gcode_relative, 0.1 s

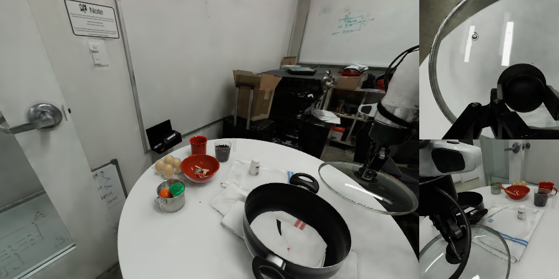R 373 -209 146, 0 0 -100, 5 100 -1, 47. Camera 515 431 480, 51 -72 -46, -81 -58 1

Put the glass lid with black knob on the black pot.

G91 G1 X11.8 Y20.4 Z4.2 A0.0 B0.0 C0.0 S5.5
